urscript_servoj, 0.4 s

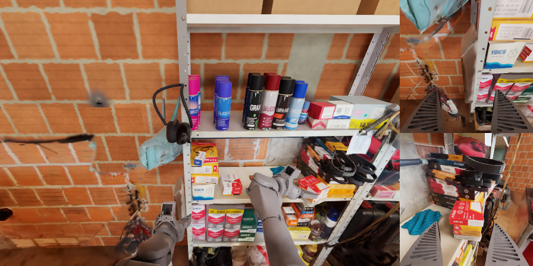R joints -58 14 9 -82 5 -15 -61, 462 -464 111, 40 -82 -41, -90 -44 1, 119. L joints 100 -4 15 -133 4 52 12, 342 130 59, 78 0 -62, -1 -100 -1, 119. Base. Camera -110 26 685, 89 0 -45, 0 -100 0
servoj([-1.0207, 0.2510, 0.1495, -1.4354, 0.0894, -0.2559, -1.0572]) # right
rq_move(2) # right
servoj([1.7522, -0.0748, 0.2698, -2.3128, 0.0766, 0.9004, 0.2180]) # left
rq_move(3) # left
set_base([0.000, 0.000, 0.0000])

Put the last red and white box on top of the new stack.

servoj([-0.9143, 0.2299, 0.2365, -1.2403, 0.0669, -0.1501, -1.0426]) # right
rq_move(1) # right
rq_move(1) # left
set_base([0.000, 0.000, -0.0001])
